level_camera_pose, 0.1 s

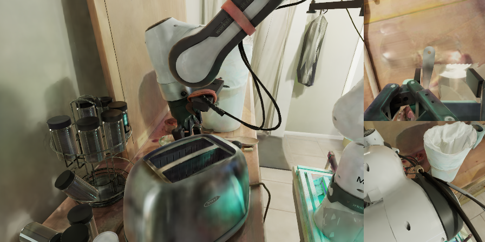R 29 355 581, 25 96 7, -41 17 -90, 64. Camera 426, -1 43 90, 100 2 0
R507589395525596507459517410064

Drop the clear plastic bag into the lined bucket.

R522587401520597512472518406041
